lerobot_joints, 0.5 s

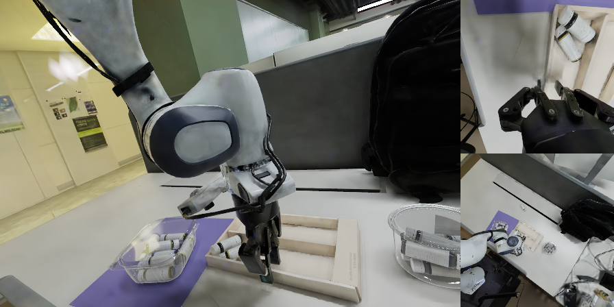R joints -9 28 -8 -137 19 165 53, 455 -170 29, 1 0 -100, 100 2 1, 36. Camera 154 -334 341, 82 52 -24, 48 -85 -22
{"j1.pos": -8.8, "j2.pos": 28.5, "j3.pos": -8.3, "j4.pos": -137.3, "j5.pos": 19.0, "j6.pos": 164.6, "j7.pos": 53.2, "grip.pos": 44}

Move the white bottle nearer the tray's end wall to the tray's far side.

{"j1.pos": -7.4, "j2.pos": 21.2, "j3.pos": -7.6, "j4.pos": -140.4, "j5.pos": 10.3, "j6.pos": 160.7, "j7.pos": 39.4, "grip.pos": 44}
